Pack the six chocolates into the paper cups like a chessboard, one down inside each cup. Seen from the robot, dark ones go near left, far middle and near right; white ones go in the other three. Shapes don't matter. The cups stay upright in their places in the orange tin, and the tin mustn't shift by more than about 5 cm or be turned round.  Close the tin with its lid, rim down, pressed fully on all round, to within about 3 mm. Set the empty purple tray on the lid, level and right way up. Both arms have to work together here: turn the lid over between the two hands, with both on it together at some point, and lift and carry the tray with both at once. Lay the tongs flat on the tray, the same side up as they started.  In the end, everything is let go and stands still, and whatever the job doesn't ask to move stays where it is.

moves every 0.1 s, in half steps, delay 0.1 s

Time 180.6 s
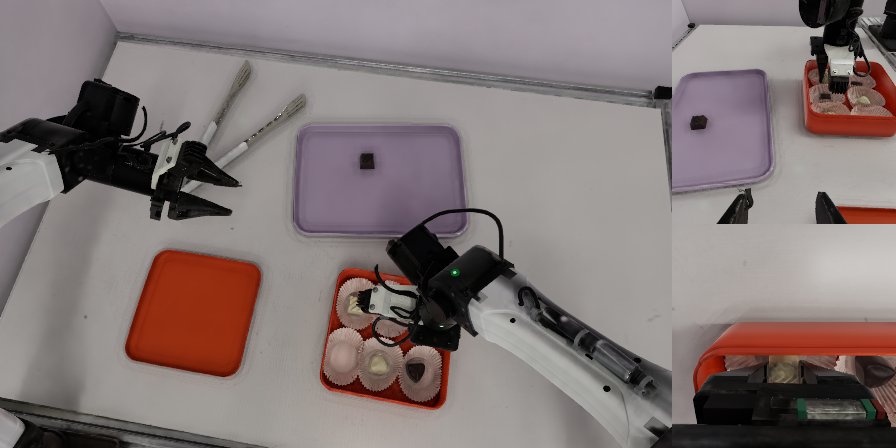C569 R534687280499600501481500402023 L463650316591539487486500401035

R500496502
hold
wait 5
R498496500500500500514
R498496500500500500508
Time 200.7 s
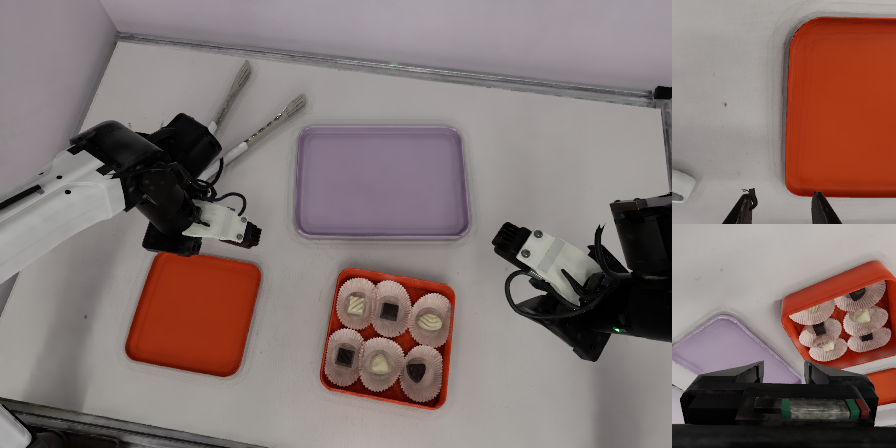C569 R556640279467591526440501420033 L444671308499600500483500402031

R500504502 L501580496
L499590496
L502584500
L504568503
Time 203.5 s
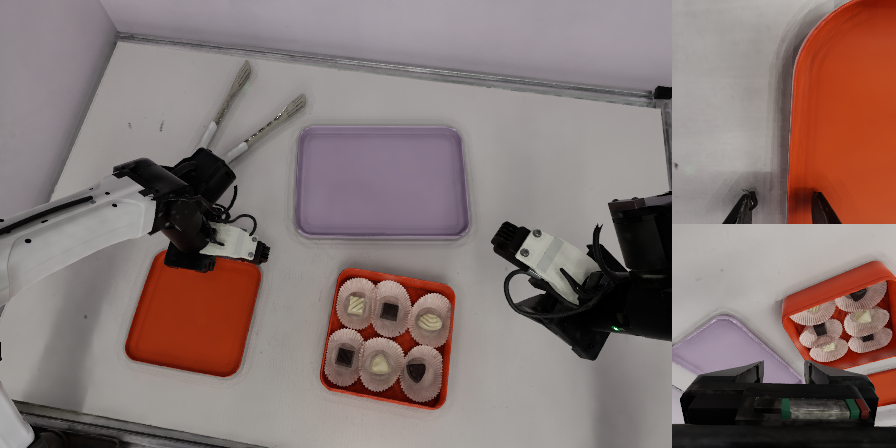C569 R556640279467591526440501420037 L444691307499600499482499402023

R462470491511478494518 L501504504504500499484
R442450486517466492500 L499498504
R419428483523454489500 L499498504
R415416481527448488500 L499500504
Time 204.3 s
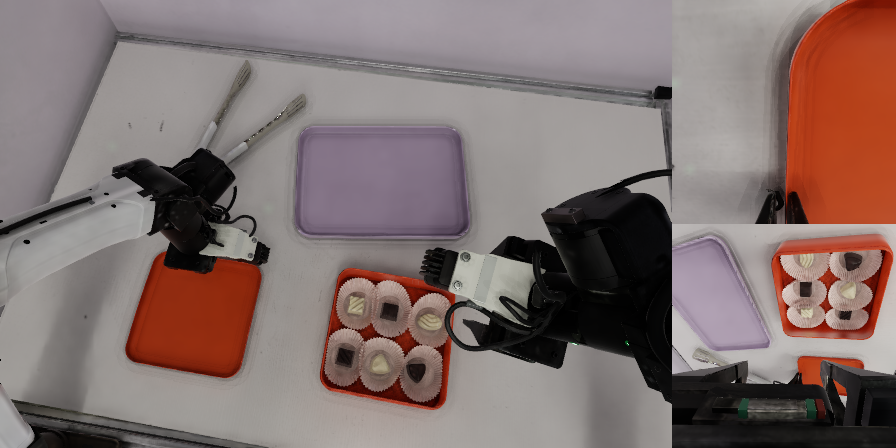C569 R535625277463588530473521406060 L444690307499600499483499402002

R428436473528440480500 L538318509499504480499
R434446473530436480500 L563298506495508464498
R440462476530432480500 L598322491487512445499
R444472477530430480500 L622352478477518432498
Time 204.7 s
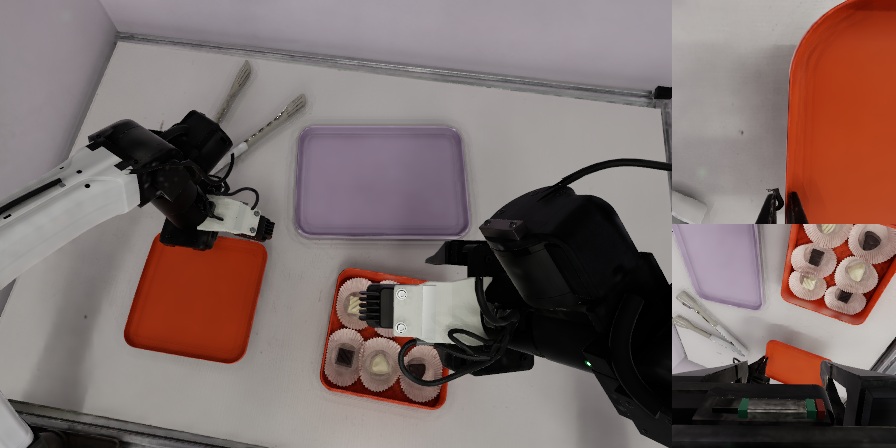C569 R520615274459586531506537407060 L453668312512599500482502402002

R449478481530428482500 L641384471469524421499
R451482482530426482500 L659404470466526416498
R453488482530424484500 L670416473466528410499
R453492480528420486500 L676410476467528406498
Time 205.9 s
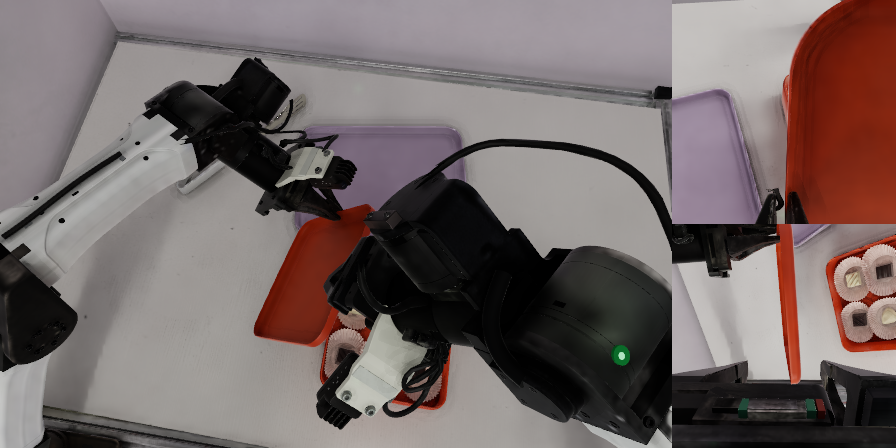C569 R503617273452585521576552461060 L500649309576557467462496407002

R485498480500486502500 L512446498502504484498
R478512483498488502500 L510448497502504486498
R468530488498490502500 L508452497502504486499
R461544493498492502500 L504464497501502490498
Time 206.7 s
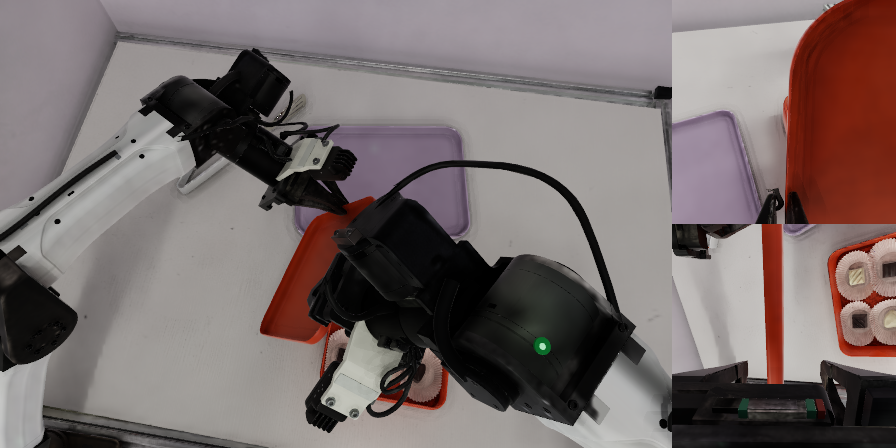C569 R498626273453586518579550465060 L502644309579551465460498408002

R483494494501496506500 L498488502
R487494492501496506500 L498488502
R488496489 L498488502
R490496489 L498490502
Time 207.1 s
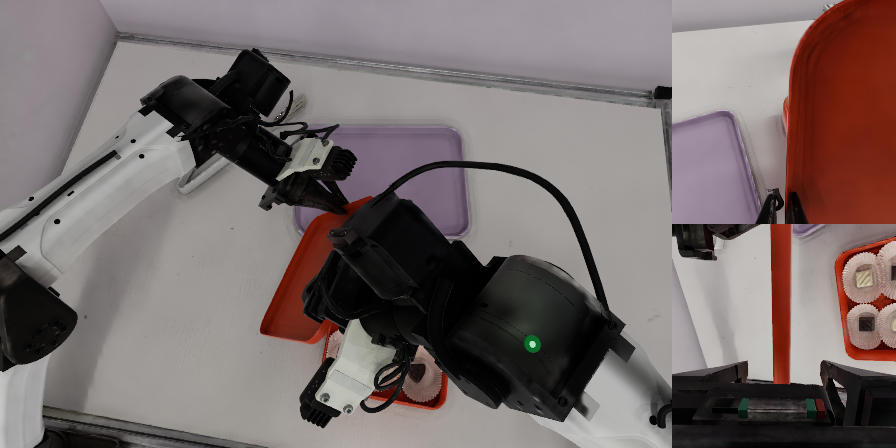C569 R497627274452586519578552465060 L502644309579551465460498408002

R492490489 L498492502
R493488491 L498496502
R497490492
R499490496 L500504502
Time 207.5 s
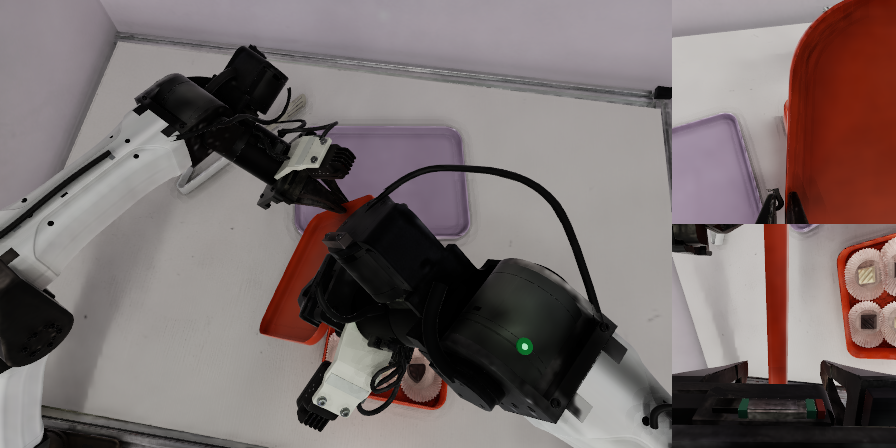C569 R496627273451585518578552466060 L502642309579550466460500408002

R500490498 L500504502
R502492498 L500504502
R502492500 L500504502
R502492500 L498504502
R502492500 L498504502
R502492500 L500504502
R502492500 L500504500
R502492500 L500504500
R502492500 L500504502
R502494500 L500504502
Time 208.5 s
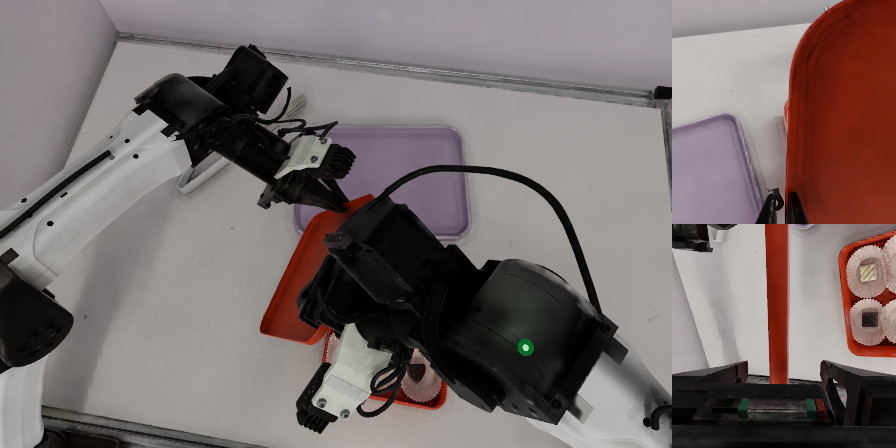C569 R496626272450585517578553466060 L502642309579550466461500408002

R500496500 L500504502
L500504502
L500504502
hold
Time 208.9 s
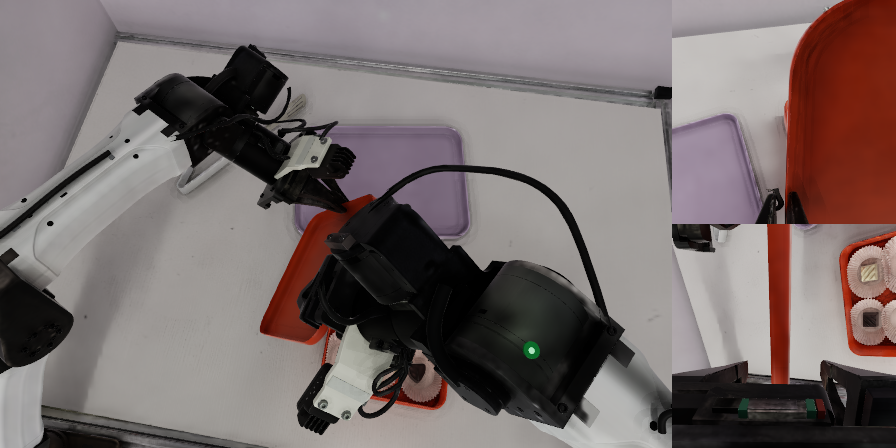C569 R496625272450585518578553466060 L502642309579550466461500408002

R500496502500500498460
R500494502500500498460
R501492504498500498460 L500504500
R503504504495500495479 L498506500
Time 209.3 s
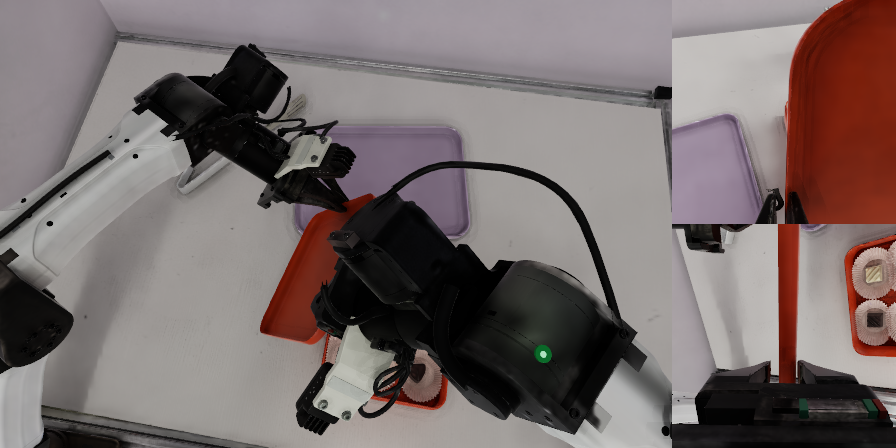C569 R496623272449584518577554467014 L502642309580550466460500408002

R497508506497500496486 L498508502
R493510507498500498487 L498510502
R493510507498500498487 L498510500
R493510507498500498487 L498510500
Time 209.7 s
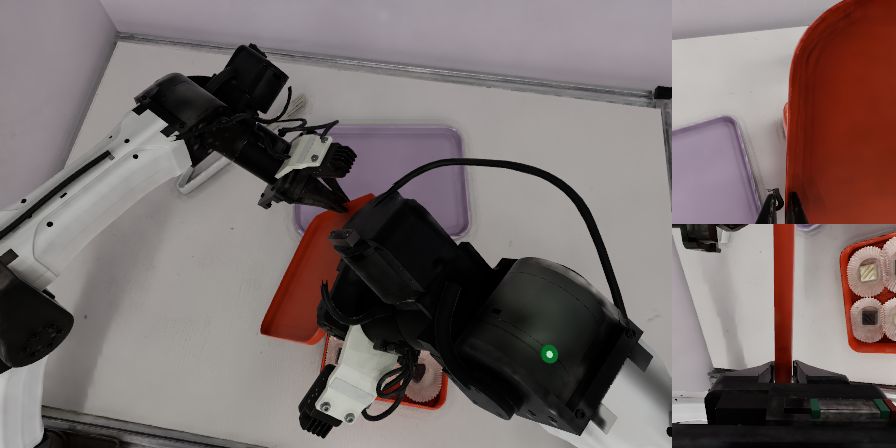C569 R497622272450585518578553467014 L502642309580550465461499408002

R493510507 L498510502
R493510507 L498508502
R493510505 L498508502
R493508505 L500508500
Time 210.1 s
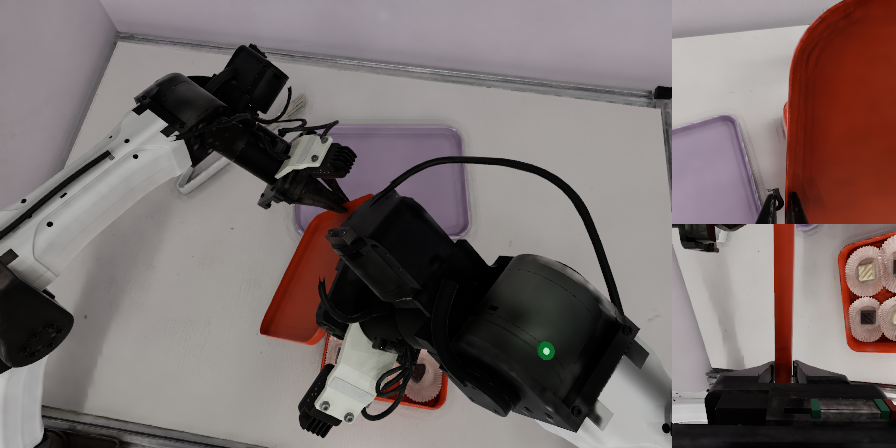C569 R497623272451586517579552466014 L502642309579550466461499408002

R493506505 L500506500
R493504505 L502504500
R495502505
R495502505
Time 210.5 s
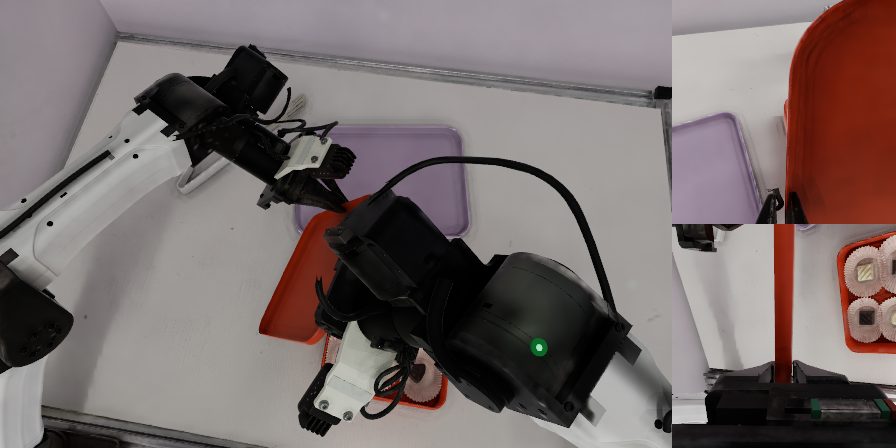C569 R496624272451586517579551466013 L502643309579551466461500408002

R495502505
R494500503
R496500503
R496500503
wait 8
L502500500500502500529
L502500500500500500529
L500500498498500500523
R506498499506494497490 L497502494
R508498497506494497490 L497502492494502503500
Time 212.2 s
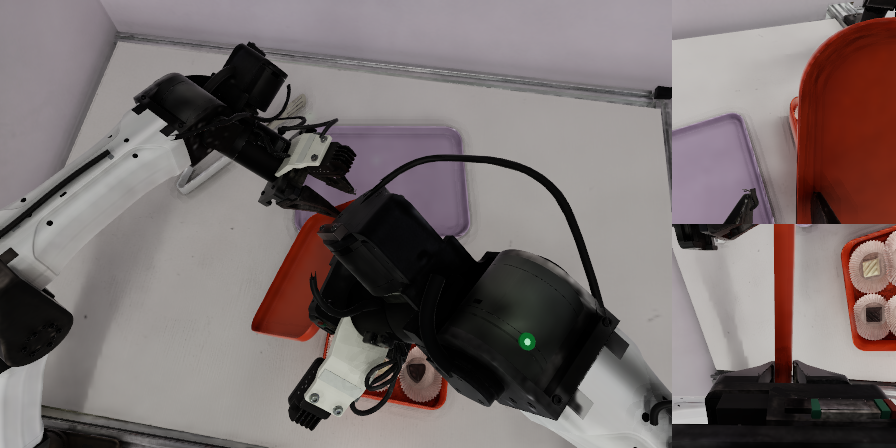C569 R495624273450585516577552463013 L502642310580551468461503408030

R508498497506494497490 L497502492494502503500
R510496497506494497490 L484494498494502503500
R510490497504496497490 L470486504494502503500
R510490497 L446476517
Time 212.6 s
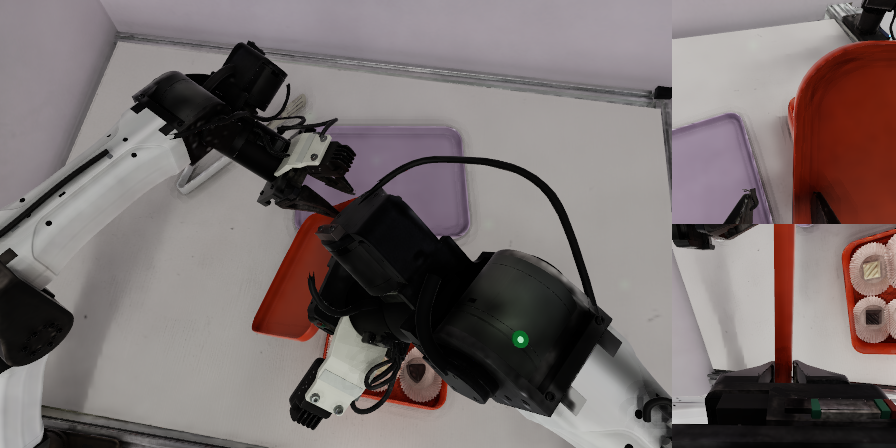C569 R495625273450585516578552465013 L502641310579551467461502408030

R509490495 L423470527
R526486495495514509490 L390476541
R542482494489526522490 L367486548494500501500
R578470498476550548490 L370498538492502501500
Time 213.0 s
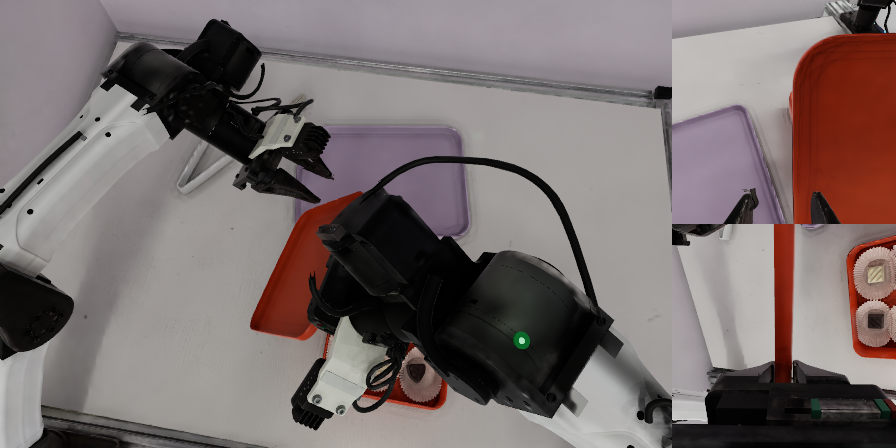C569 R495625273449584517578554467013 L492637315579552468461503408030

R600452505467570573490 L383502528490504499500
R599446513451584589490 L416502507490506499500
R581442519441586599490 L441498496492508497500
R548458524420576598490 L468494486492506497500
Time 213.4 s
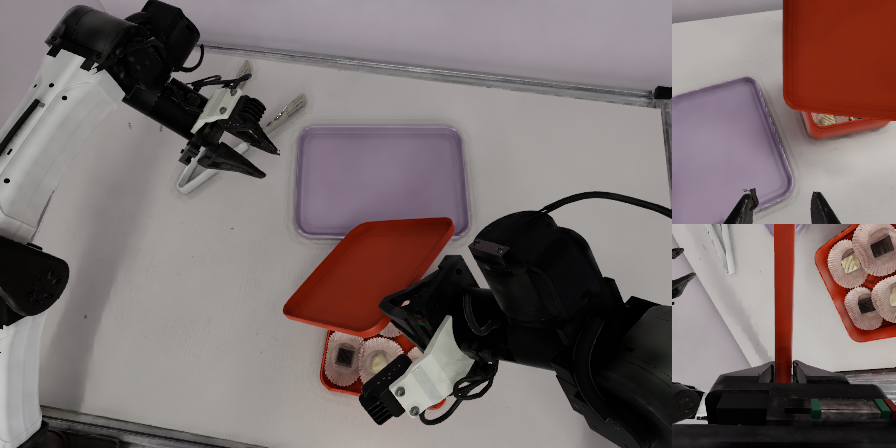C569 R514621272435571526545565439013 L476638323579554470462503407030

R530486526402564594490 L482490488493504495500
R520502526387554590490 L491490491493502495500
R521510519381548589490 L493492493493502495500
R524506513377546587490 L497498476494498499500
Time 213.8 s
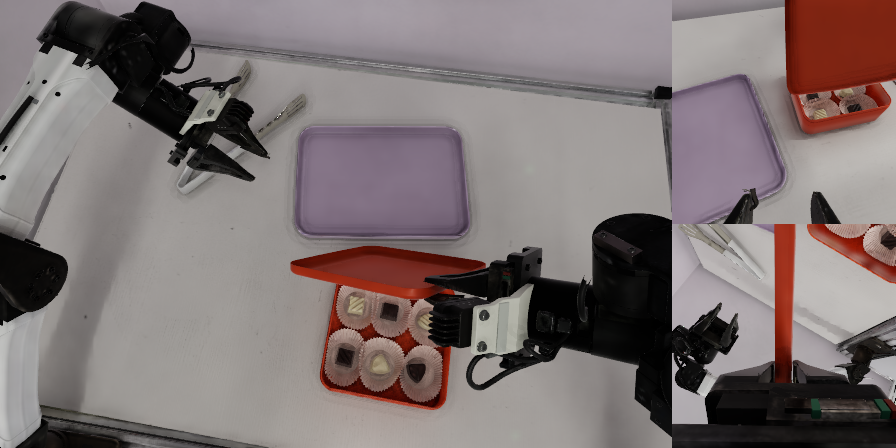C569 R524621278418548530487535407013 L473638322578554467460502408030

R527500508379544587490 L500500458494492501500
R523506507373542580490 L503504431497486504500
R519520508368540572490 L509482418510482503500
R515538510361536563490 L521468414521480503500
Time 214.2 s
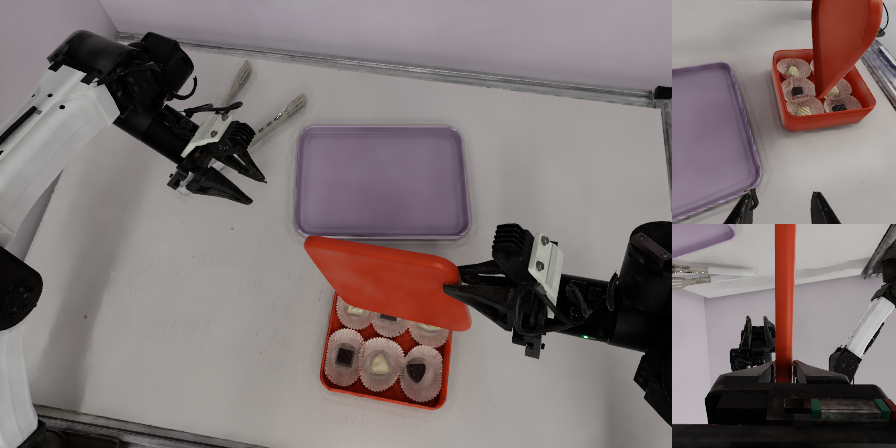C569 R530624280410532530461474411013 L472643311577554465464491407030

R515552510356532558490 L524476422523478505500
R516570512354530554490 L521496431519474509500
R516586514350530553490 L518514437514470512500
R513608510365526546490 L516516437512468513500
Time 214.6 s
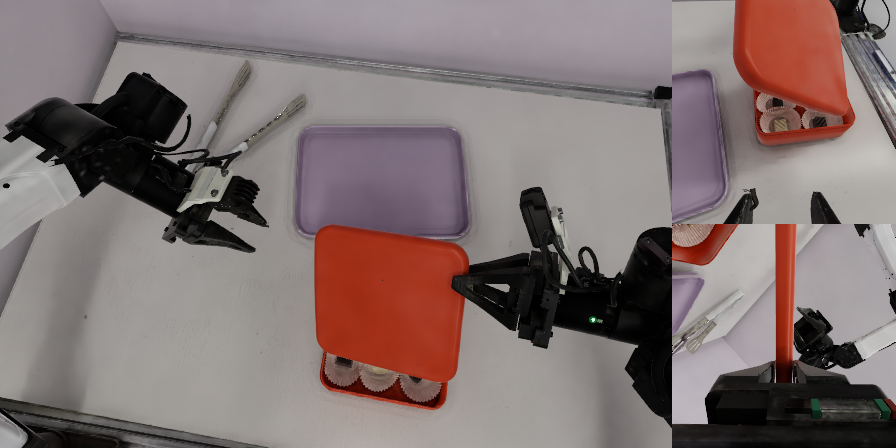C569 R533632282408526528463421452013 L475641294576559473470495405030

R511620509380522540490 L516512437514468512500
R507622507415514530490 L514504456513470508500
R503618506444510520490 L511500474513474506500
R501588504470504514490 L506500501510478503500
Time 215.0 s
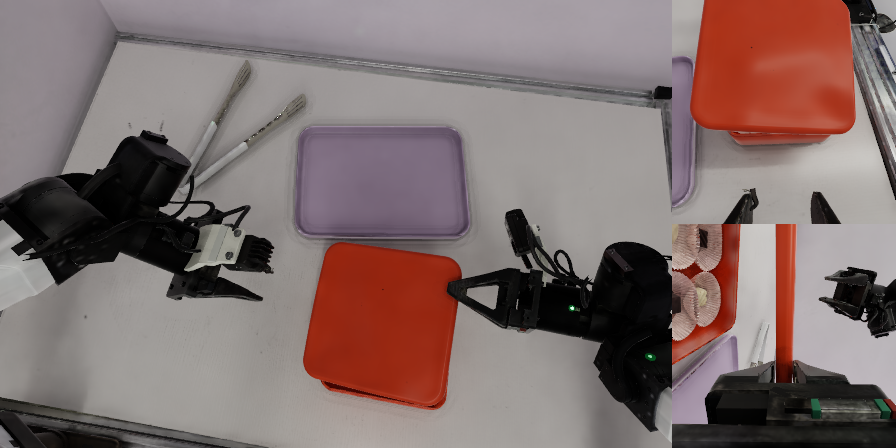C569 R535648283407526526472404494013 L477643283575563480477497403030

R500562502483502510490 L502504514506482503500
R500532500491500507490 L498504514506486501500
R500518498493500505490 L497502510506490501500
R501516496488500504490 L497502508506492499500
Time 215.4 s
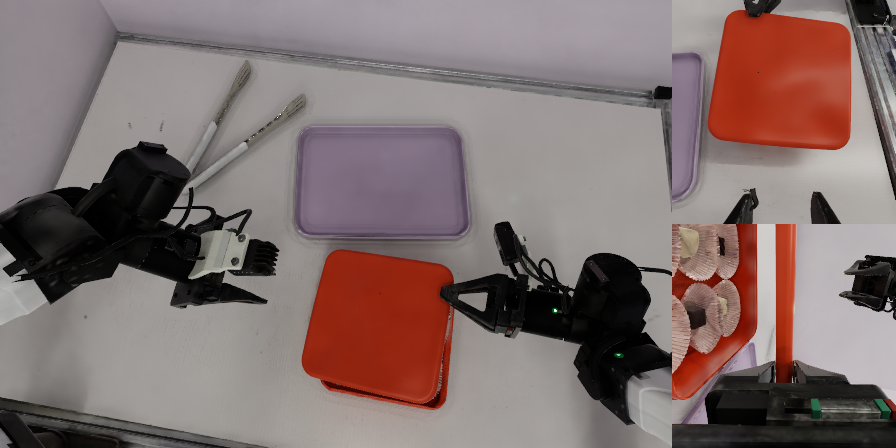C569 R534656284406523526476403498013 L477643283575565486483497401030

R503520494486500502490 L497500506506494499500
R503524492484500502490 L499498504506496499500
R503524492482500502490 L499494504
R503524492484500502490 L500496502
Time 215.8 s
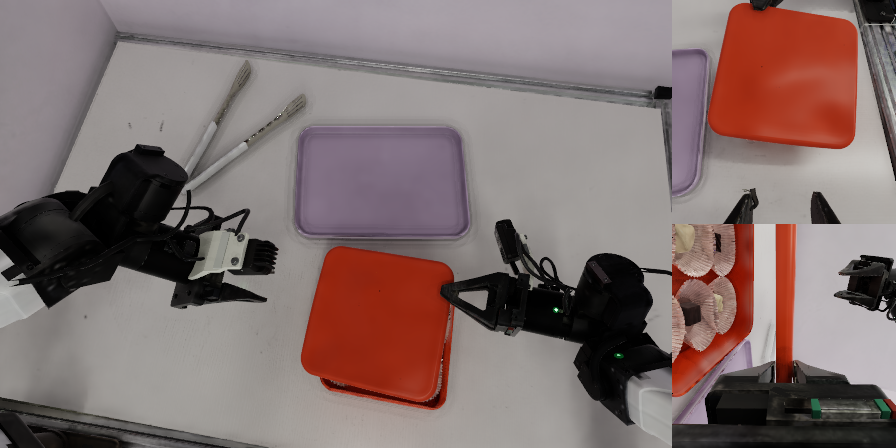C569 R534656284406522526476403498013 L477644283575565488486499401030

R501520496488500502490
R502510498492500501490
hold
hold
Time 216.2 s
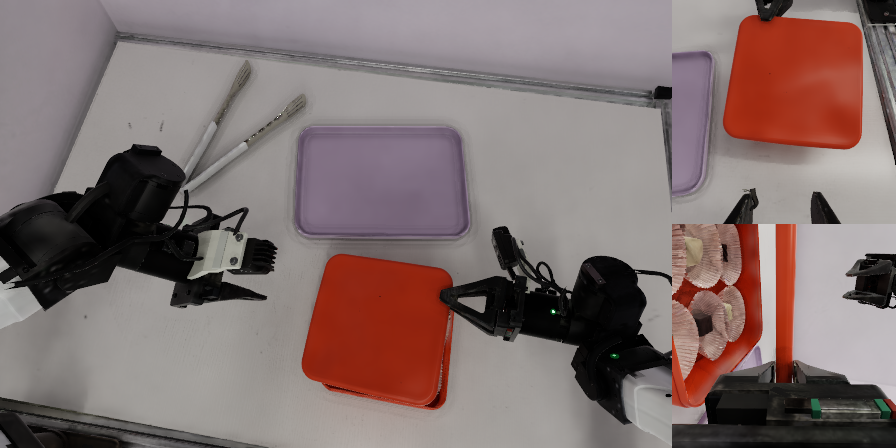C569 R535659283406523525477403504013 L477643284576565490486501401030

hold
hold
R502510500502496502490 L504512497498500502520
R506522501503494504490 L507522495499502504520
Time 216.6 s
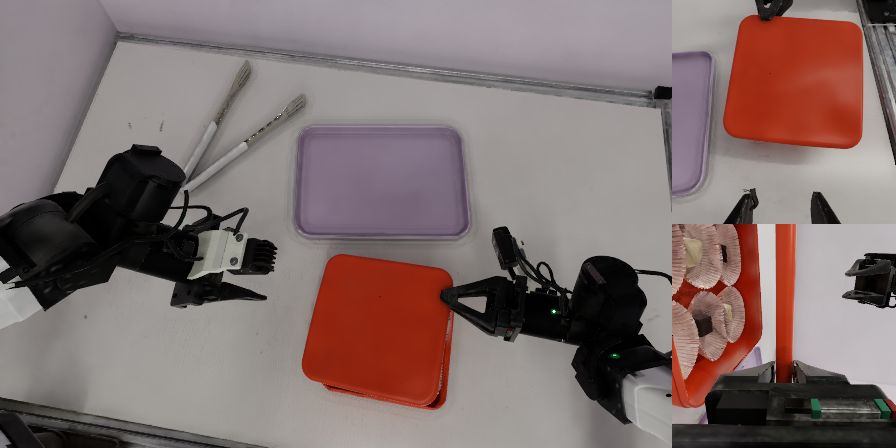C569 R535659283406523525477403505013 L477643284576565490486501401033

R510536501505492505490 L519552491501502508513
R512544500505490507490 L529578490502502512500
R512536496507492507490 L539606491502502518500
R509526495511492507490 L546620496503502520500
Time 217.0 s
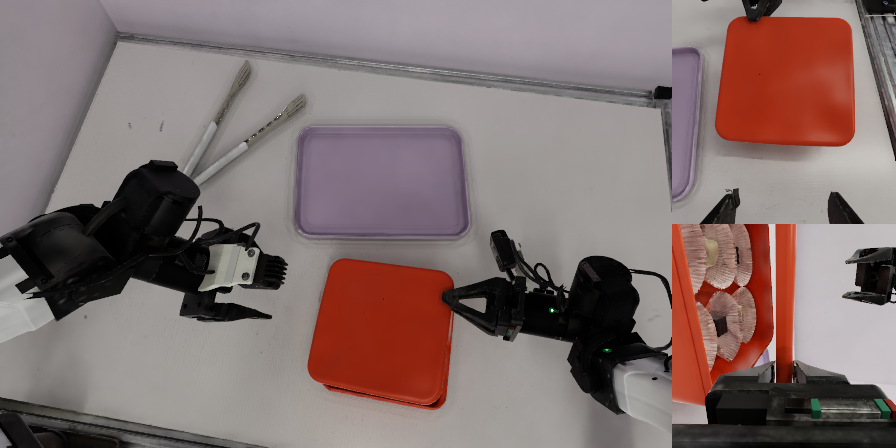C569 R537666283405521522480402507013 L480651280572568487483500402050

R509516493513494506490 L545614502504500518500
R509512495513496506490 L541604505506500513500
R509512495511496505490 L536584509505498507500
R509510495507498505490 L532572512504496503500
